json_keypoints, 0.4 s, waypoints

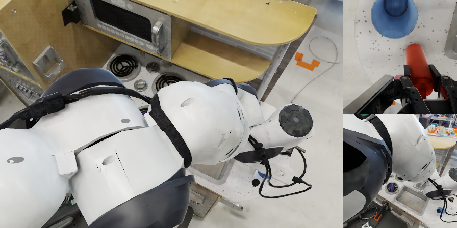R 640 -369 69, 24 1 -97, -5 100 0, 32. Camera 212 -285 894, 41 24 -88, 50 -86 0
{"arm": {"points": [611.1, -370.7, 185.9, 641.2, -395.3, 69.3, 638.4, -343.0, 69.4]}}

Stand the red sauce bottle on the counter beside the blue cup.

{"arm": {"points": [610.9, -371.6, 183.6, 640.0, -379.7, 67.1, 639.0, -359.7, 67.1]}}
